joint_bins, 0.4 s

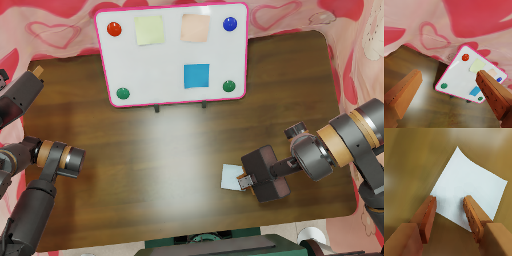R joints 23 119 82 109 -86 -48 7, 213 -130 26, -12 48 -87, 96 26 1, 26. L joints -143 -99 111 -139 -6 143 -58, 480 346 372, 73 -19 -65, 21 -84 49, 53. Camera 199 24 1132, 17 -2 -98, -11 -99 0

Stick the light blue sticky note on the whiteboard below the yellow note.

128 128 129 125 125 129 133 92 128 128 128 128 128 128 128 184
